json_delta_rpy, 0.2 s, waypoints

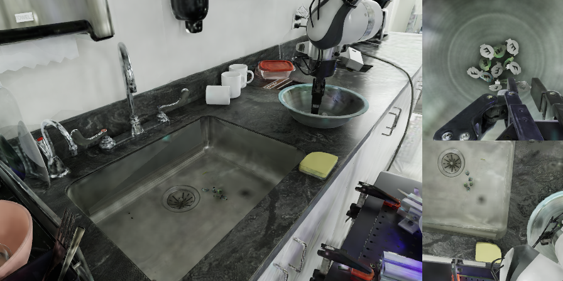R 387 -251 196, -2 -2 -100, -23 97 -1, 21. Camera 193 590 572, 50 -69 -52, -82 -57 -3

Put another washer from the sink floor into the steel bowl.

{"arm": {"position": {"x": 2.4, "y": -2.0, "z": -10.3}, "rotation": {"roll": 0.7, "pitch": -0.9, "yaw": 1.4}, "grip": 0.00}}
